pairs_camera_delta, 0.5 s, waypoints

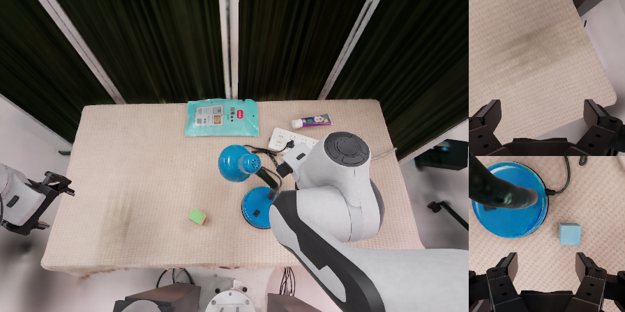R 182 117 696, 2 40 92, 80 -56 23, 60. L -442 132 629, 2 41 91, -47 81 -35, 83. Camera 840, -2 -40 -92

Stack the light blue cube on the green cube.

R: position x=+29 y=-5 z=+47 rotation rx=-0.5 ry=+0.4 rz=+0.9 grip=-1 | L: position x=+0 y=+0 z=+0 grip=+1
